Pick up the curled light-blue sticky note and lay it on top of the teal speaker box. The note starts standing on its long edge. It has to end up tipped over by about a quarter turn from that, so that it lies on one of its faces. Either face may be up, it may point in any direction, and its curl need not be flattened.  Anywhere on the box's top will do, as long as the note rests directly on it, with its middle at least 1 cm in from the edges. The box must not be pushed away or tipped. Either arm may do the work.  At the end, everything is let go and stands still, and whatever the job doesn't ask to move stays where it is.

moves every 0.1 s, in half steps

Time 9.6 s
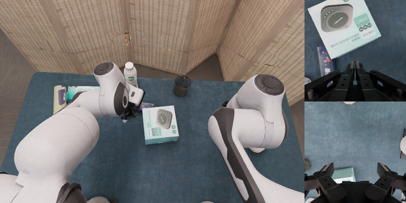C565 R569689310499600500495500400085e565604192 L481720335524597490468498405002e446597242

L571488514478492467498
L581490514474490461498
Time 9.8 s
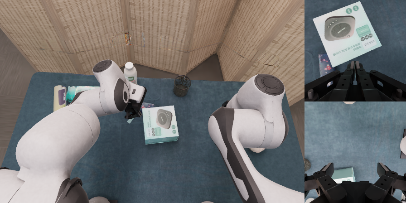C565 R569689310499600500495500400085e565604192 L488718335535593485470495405002e446597245

L585494518472488459498
L579500520472488459498
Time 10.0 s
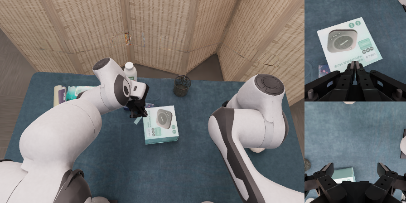C565 R569689310499600500495500400085e565604192 L493718335542588481472492404002e446598248

L573504520470490459498
L565510521470490459498
